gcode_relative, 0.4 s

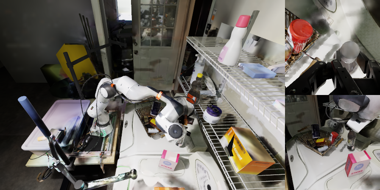R 634 -266 213, 37 55 -75, 85 -53 3, 30. Camera 333 -837 1004, 3 78 -63, 100 -4 0

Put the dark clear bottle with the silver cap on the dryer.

G91 G1 X0.7 Y0.5 Z-0.1 A0.1 B0.2 C0.0 S0.6
